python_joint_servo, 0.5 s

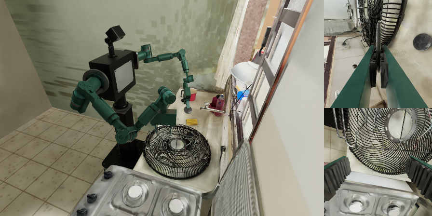R joints -33 62 68 -92 56 130 -56, 450 -287 264, -1 7 -100, 97 25 1, 79. L joints -9 43 59 -91 113 30 -112, 509 196 149, 34 -83 -44, -17 41 -90, 5. Camera 702 -1007 962, -28 78 -56, 94 34 0
right.servo_j([-0.578, 1.081, 1.179, -1.601, 0.974, 2.277, -0.985])
right.gripper.move(0.079)
left.servo_j([-0.158, 0.753, 1.028, -1.582, 1.975, 0.518, -1.961])
left.gripper.move(0.005)

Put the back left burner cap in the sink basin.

right.servo_j([-0.561, 1.073, 1.148, -1.577, 0.995, 2.263, -0.972])
right.gripper.move(0.080)
left.servo_j([-0.128, 0.999, 1.272, -1.283, 2.138, 0.540, -2.335])
left.gripper.move(0.000)
